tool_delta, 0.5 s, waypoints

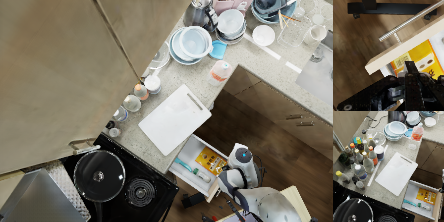R 359 1393 -201, 9 96 -28, -91 -3 -42, 0. Camera 1436, 0 100 8, 100 0 0

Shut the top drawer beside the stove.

R531410537425505526500
